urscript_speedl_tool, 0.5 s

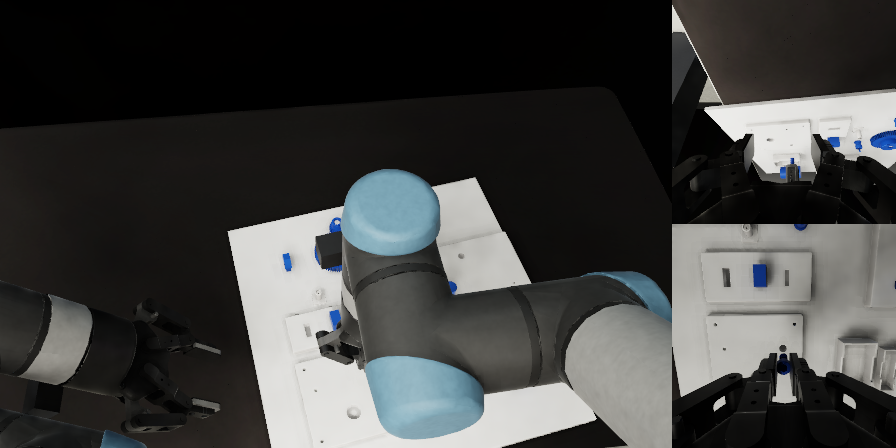R 41 678 281, 0 100 0, 97 0 26, 12. L -145 657 246, 67 74 6, -9 0 100, 51. Camera 755, 0 82 57, 100 0 0

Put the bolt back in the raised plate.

speedl(in_tool([0.041, 0.034, -0.004, 0.01, -0.05, 0.00]), a=5) # right
rq_move(254) # right
speedl(in_tool([0.000, 0.000, 0.000, 0.00, 0.00, 0.00]), a=5) # left
rq_move(100) # left
